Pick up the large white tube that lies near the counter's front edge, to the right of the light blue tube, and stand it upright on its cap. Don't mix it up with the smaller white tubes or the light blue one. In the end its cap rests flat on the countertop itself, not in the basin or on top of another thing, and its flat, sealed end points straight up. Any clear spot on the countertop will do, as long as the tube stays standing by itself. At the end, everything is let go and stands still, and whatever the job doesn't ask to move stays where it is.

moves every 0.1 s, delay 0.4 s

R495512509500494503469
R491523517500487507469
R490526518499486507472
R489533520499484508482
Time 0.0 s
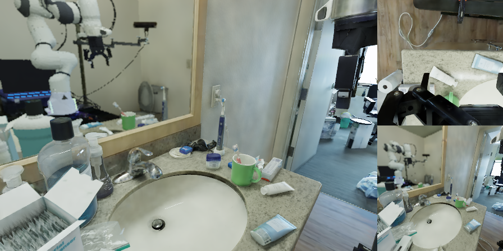C519 R587525358516599503433513427088e643440258

R486536522499483509493
R486532519499484509500
R486535520498483510500
R485537521498482510500
R486534519499483510500
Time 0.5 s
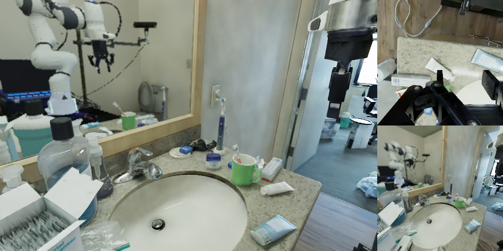C519 R584533365509599505444509418056e641439263

R486538519499483510500
R485540519499482510500
R487536517499483509500
R487539518499482510500
R487541519500481510500
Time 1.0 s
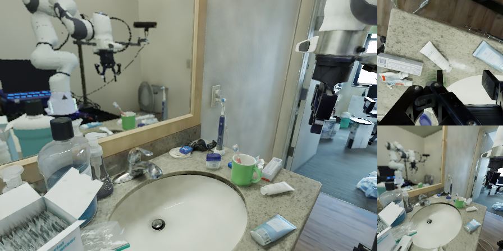C519 R581545372497600505461503408056e638437273

R488536517500484509500
R490539517500483509500
R489541517500481510500
R491533517501484508500
R492536518502482508500
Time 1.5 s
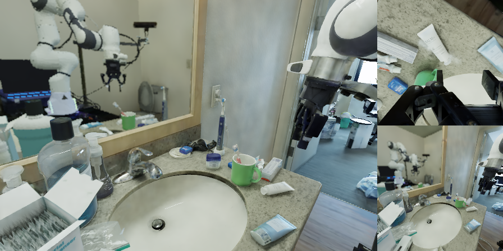C519 R577559378485599501481498402056e632436285

R491536518502481508500
R492530516502484507500
R495529515502485505500
R495525513502485505500
R494522510501485506500
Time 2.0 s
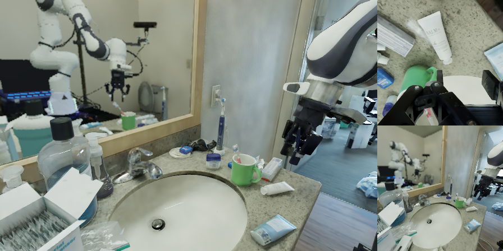C519 R573574381471596494505495400056e620437297

R494518508500487506500
R495515506500488506500
R496512505500490506500
R496510504500490506500
R495508504500491506500
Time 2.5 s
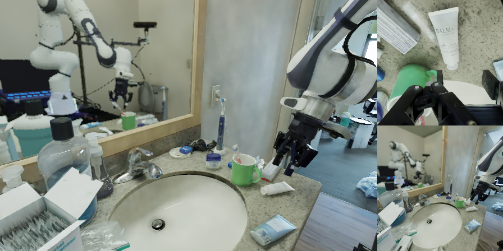C519 R572583383467594491520498402056e610440305

R495508504500491506500
R494507503500491506500
R495505503499494505500
R496503503499496503500
R496500503500498503500
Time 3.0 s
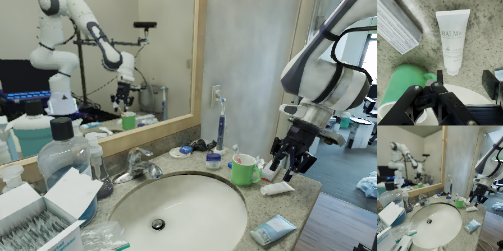C519 R572587384463592487531499405056e604443309

R496499503500498503500
R496498502500499503500
R496498502
R497498502
R498499501
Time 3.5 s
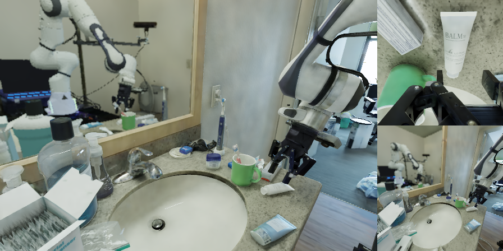C519 R571589384462591485535499406056e602444312

hold
hold
hold
hold
R499513501
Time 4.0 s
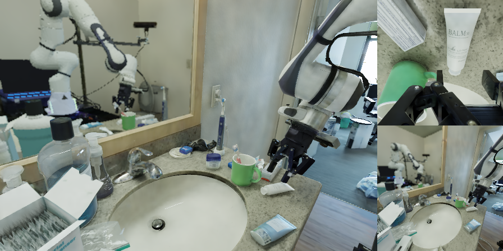C519 R571588385460590485536500407056e602444312

R498525502
R498532502
R499534502
R500529503
R500522504
R501514504
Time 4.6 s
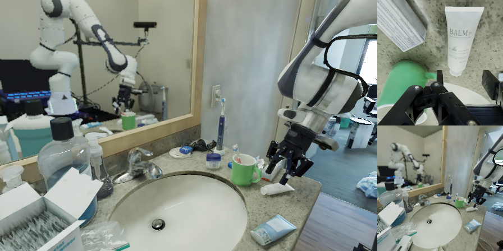C519 R569593384459590484536500407056e599446315

R501509504
R502505504
R502503504502500498500
R503502504502500498460
R503502504502501498460
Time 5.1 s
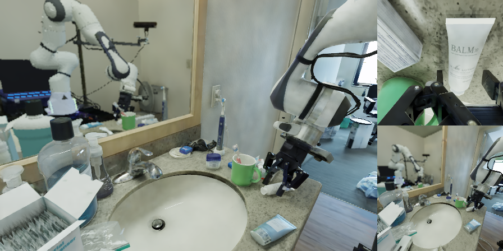C519 R568600384459590483536498407056e595450319

R504502503502501498460
R504502503502501498460
R503502502502500498467
R502502501502500499472
R502501500501500499472
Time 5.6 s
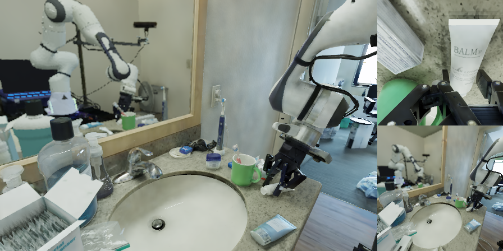C519 R568601384459590483536499407032e594451320

R502501499501500499472
R504495495
R505488491
R505479488
R505470485
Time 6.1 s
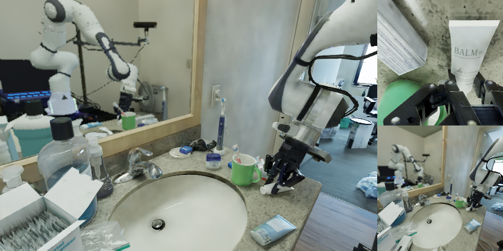C519 R568601385460590485536500407028e594451319

R502471487
R499474489
R499481490
R499487491
R499489492
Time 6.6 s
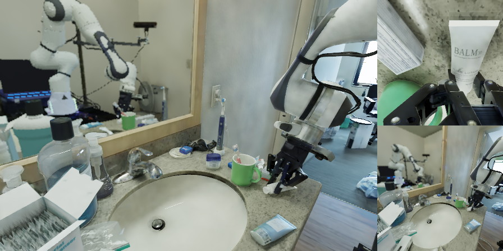C519 R570598384462591485537501407028e596449318

R499490493
R498490494
R498492496
R499495497
R500498498
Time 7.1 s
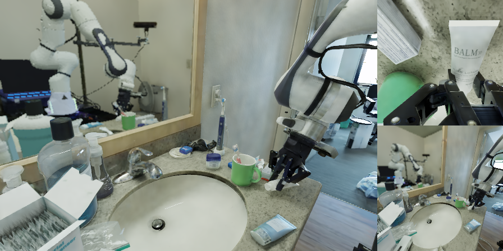C519 R570595383461591485536501407028e599446315

hold
hold
hold
hold
hold
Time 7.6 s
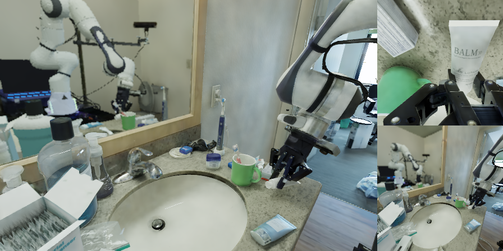C519 R570593382461591486536501407028e600445313

R500501502
R500501502
R500501502
R502499502503500492490
R504497502506500485490
R504494503509501479490
R501492500511501477490
R501490497512500477490
